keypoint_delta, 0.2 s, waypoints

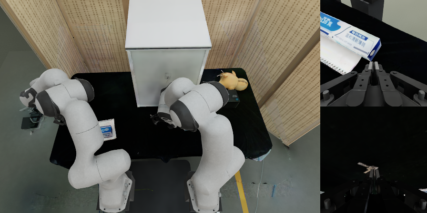R -40 1151 610, -59 74 31, -47 -1 -88, 2. L -569 1110 528, 46 70 -54, -77 0 -64, 4. Camera 1182, 1 86 52, 100 -1 0

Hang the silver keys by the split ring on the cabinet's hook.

R500497500499501496503501504 L500500500503500503497500497
